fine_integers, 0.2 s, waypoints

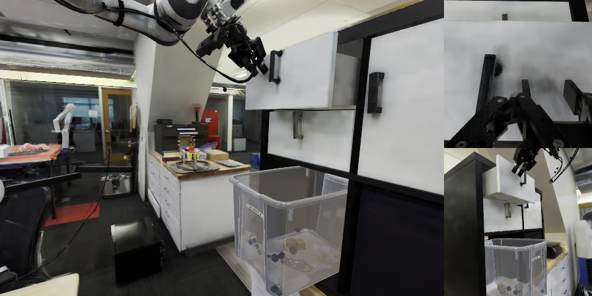R 662 84 681, 74 -2 -67, 2 100 0, 43. Camera 227 -454 542, 49 86 -15, 87 -49 2
66223,8386,68112,190,23074,-127,4334

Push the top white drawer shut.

71323,8480,68940,220,23002,-180,4422
